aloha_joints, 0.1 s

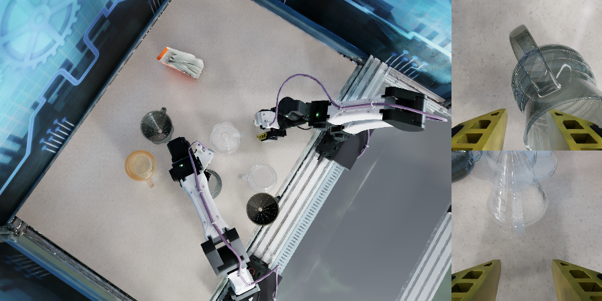R joints 23 62 11 11 -14 -12, 239 -159 48, 58 51 -63, 66 -75 1, 48. L joints -32 117 96 -70 2 49, 321 101 83, -5 1 -100, -99 -15 4, 38. Camera 191 149 1394, 7 -14 -99, -84 -54 1
[-0.552, 2.044, 1.667, -1.230, 0.030, 0.862, 0.40, 0.401, 1.088, 0.191, 0.186, -0.237, -0.216, 0.51]

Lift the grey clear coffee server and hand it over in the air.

[-0.553, 2.037, 1.635, -1.187, 0.030, 0.856, 0.41, 0.401, 1.053, 0.222, 0.205, -0.291, -0.222, 0.52]
